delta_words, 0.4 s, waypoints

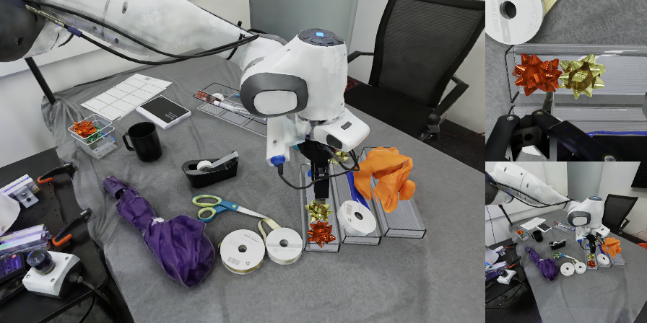R 141 516 462, 10 100 -1, 11 0 99, 88. Camera 614, -4 68 74, 100 6 0

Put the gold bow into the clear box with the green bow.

R right 3 down 33 near 4 tipaway 0 close 24
